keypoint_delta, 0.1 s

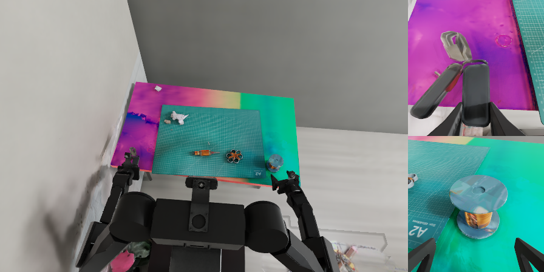R 410 1177 475, -23 38 90, 97 1 24, 84. L -330 1183 518, 6 69 72, 100 0 -8, 27. Camera 1228, 2 86 51, 100 -2 0

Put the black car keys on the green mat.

R500500500495500499504501501 L499493502489495504512495503
